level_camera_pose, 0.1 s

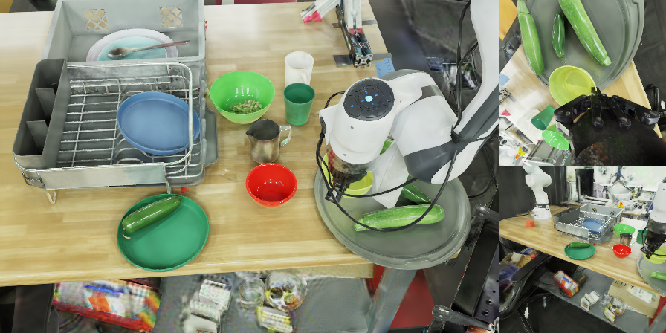R 184 857 663, 5 96 27, -47 26 -84, 3. Camera 941, 0 76 64, 100 0 0
R546714416505596527453526416003

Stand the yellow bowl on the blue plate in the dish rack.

R546713416505596527453526416000
